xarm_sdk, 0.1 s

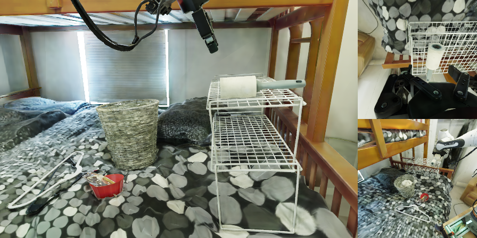R 697 -10 492, 37 -24 -90, 71 70 10, 88. Camera 221 -485 507, 57 77 -30, 80 -60 -1
arm.set_servo_cartesian([696.6, -9.9, 492.4, 173.4, 25.1, 131.6])
arm.set_gripper_position(850)

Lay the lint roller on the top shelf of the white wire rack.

arm.set_servo_cartesian([700.2, -9.3, 494.2, 173.7, 25.2, 131.6])
